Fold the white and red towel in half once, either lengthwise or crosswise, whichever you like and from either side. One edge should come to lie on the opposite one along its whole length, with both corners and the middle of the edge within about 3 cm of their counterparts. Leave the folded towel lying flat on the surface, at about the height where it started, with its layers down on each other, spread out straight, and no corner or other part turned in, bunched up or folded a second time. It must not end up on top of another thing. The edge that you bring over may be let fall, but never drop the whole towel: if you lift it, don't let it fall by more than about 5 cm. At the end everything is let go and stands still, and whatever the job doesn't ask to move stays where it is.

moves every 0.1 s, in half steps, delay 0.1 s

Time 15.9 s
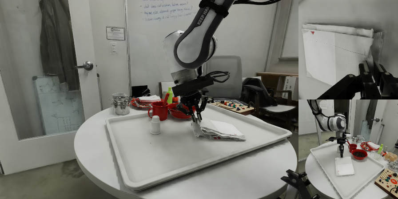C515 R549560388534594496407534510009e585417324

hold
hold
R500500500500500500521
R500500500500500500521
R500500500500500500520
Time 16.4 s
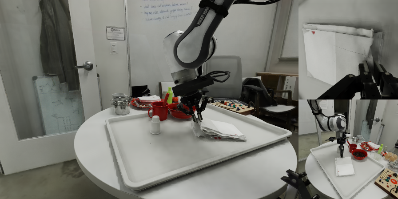C515 R550560388534594496407535510014e585417324

R500500500500500500511
hold
hold
hold
hold
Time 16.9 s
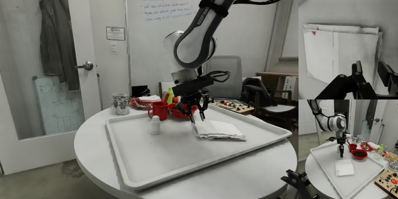C515 R550560388534594496407535510030e585417324

hold
hold
hold
hold
R496476501500500500515
R492450500500500500515
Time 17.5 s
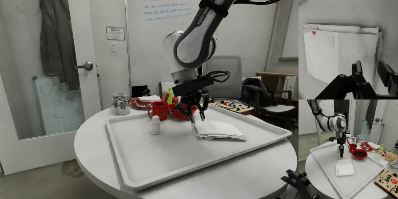C515 R550559389534594496407535510033e585417323

R492406500501500502532
R495370497501500502522
R501344491499500503539
R506334486497500505532
R504380480495498506523
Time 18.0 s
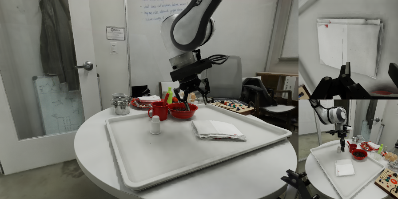C515 R549543391537593498408537512066e588412319

R504430478494496506513
R501476477494496506500
R501502477492496507500
R501510477492496507500
R499508477492496507500
